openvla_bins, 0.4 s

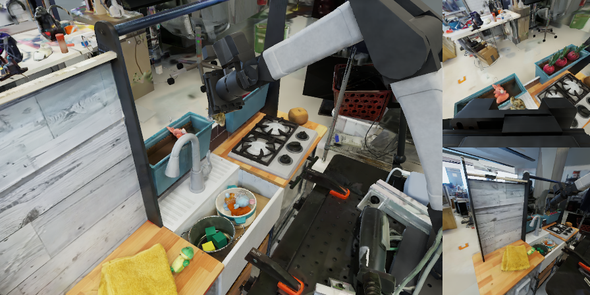R -14 -90 808, -41 6 91, 89 -21 41, 28. Camera 777, 0 -79 -61

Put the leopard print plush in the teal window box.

95 119 158 122 122 124 0
